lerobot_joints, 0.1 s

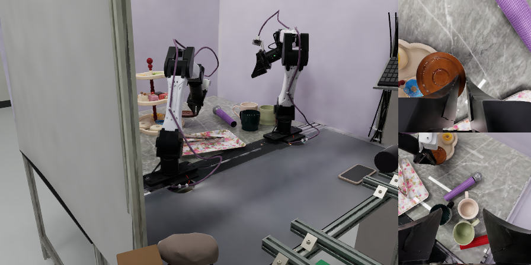R joints -43 66 66 -70 -60 -65, 240 -355 257, 72 51 -47, 58 -82 0, 87. L joints -50 122 92 -20 -2 10, 357 -91 84, 45 -47 -76, -82 -56 -14, 13. Camera -881 879 583, 73 -58 -36, -62 -78 0
{"right_j1.pos": -43.1, "right_j2.pos": 65.8, "right_j3.pos": 66.0, "right_j4.pos": -69.9, "right_j5.pos": -59.8, "right_j6.pos": -65.3, "right_grip.pos": 99, "left_j1.pos": -50.0, "left_j2.pos": 121.9, "left_j3.pos": 91.8, "left_j4.pos": -20.3, "left_j5.pos": -2.2, "left_j6.pos": 10.0, "left_grip.pos": 15}

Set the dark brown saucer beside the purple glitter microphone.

{"right_j1.pos": -43.1, "right_j2.pos": 65.8, "right_j3.pos": 66.0, "right_j4.pos": -69.9, "right_j5.pos": -59.8, "right_j6.pos": -65.3, "right_grip.pos": 100, "left_j1.pos": -53.9, "left_j2.pos": 136.8, "left_j3.pos": 113.5, "left_j4.pos": -25.7, "left_j5.pos": -8.1, "left_j6.pos": 5.4, "left_grip.pos": 0}
